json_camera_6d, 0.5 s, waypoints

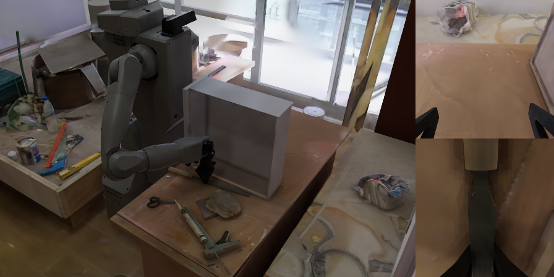R -9 208 1974, 0 83 56, 43 -50 75, 19. L 268 -11 2083, 77 60 -22, -56 47 -68, 89. Camera 1299, 0 -83 -56
{"right": {"position": [-0.009, 0.208, 1.974], "rotation": [-0.904, -0.238, 0.357, 0.428, -0.504, 0.750], "gripper": 0.019}, "left": {"position": [0.268, -0.011, 2.083], "rotation": [0.308, -0.646, -0.699, -0.564, 0.468, -0.680], "gripper": 0.089}}

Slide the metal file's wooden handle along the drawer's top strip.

{"right": {"position": [-0.018, 0.136, 1.910], "rotation": [-0.901, -0.249, 0.354, 0.432, -0.559, 0.708], "gripper": 0.000}, "left": {"position": [0.267, -0.011, 2.081], "rotation": [0.308, -0.646, -0.699, -0.564, 0.468, -0.680], "gripper": 0.089}}
